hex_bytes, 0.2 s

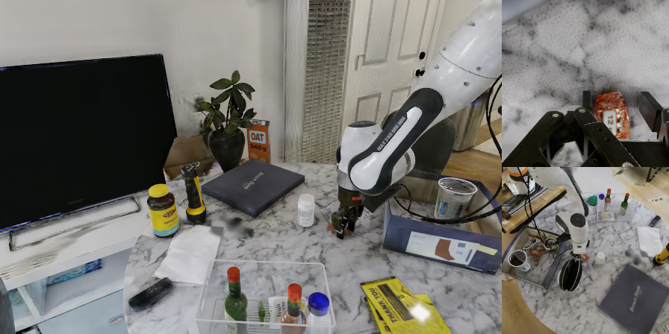R 272 595 714, 0 100 -1, -76 -1 -65, 53. Camera 606, -1 45 89, 100 3 0

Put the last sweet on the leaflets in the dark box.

8017FD7F67F38107F5D12
